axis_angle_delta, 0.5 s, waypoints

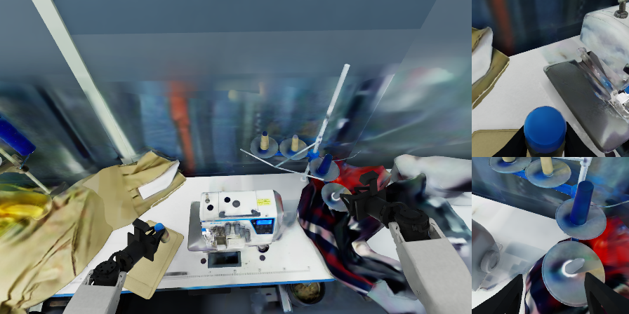R 567 -318 346, 79 26 -55, 36 -93 7, 54. L 498 324 220, 81 -39 -43, -44 -90 0, 30. Base. Camera 157 60 1001, 66 0 -75, 0 -100 0

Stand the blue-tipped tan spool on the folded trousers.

right position: 8.1 0.4 -0.7; rotation: -0.09 0.00 -1.00 12.6; gripper: 5.5
left position: 2.2 4.3 -6.9; rotation: -0.11 -0.14 0.98 5.5; gripper: 2.0
